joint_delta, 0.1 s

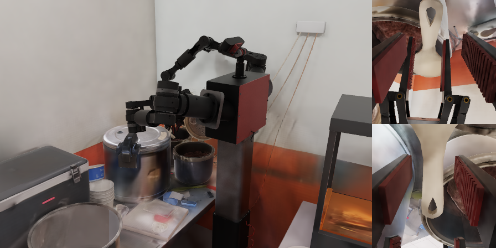R joints 14 67 119 58 -10 55 48, 477 -160 266, -18 12 -98, -54 -84 0, 40. L joints 8 93 -12 -87 -38 80 93, 428 -122 304, 51 -32 -80, 49 87 -5, 53. Camera -763 1386 1045, 55 -76 -34, -81 -59 0

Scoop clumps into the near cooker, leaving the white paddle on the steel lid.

R500497500500500500499460 L504499506500504492507502
